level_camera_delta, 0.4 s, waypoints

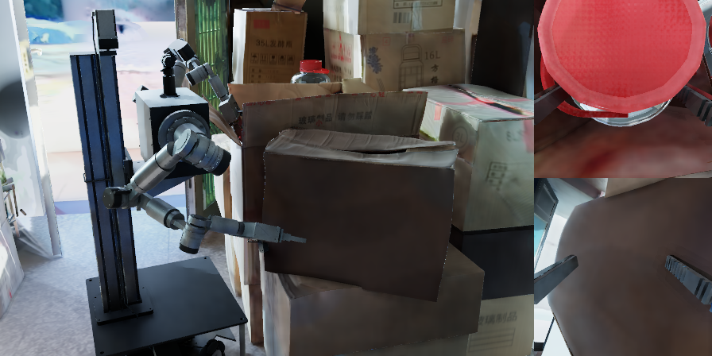R 77 699 1382, 86 37 36, -48 35 80, 92. L -86 564 2021, 46 89 0, -3 1 -100, 92. Camera 1395, 0 34 94, 100 0 0

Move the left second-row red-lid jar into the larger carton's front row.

R500500500 L496494501499500502500
